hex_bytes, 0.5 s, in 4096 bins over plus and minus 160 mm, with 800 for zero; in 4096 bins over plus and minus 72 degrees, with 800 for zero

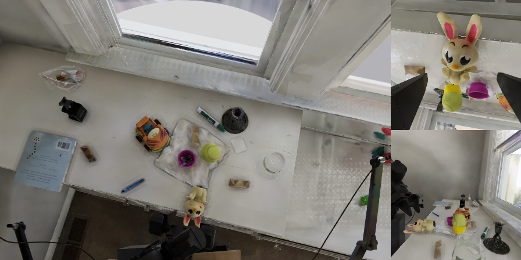R -27 991 35, 26 78 56, -96 16 23, 80. Camera 1072, -1 96 29, 100 1 0

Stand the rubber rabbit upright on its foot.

8327B494583780F87F119
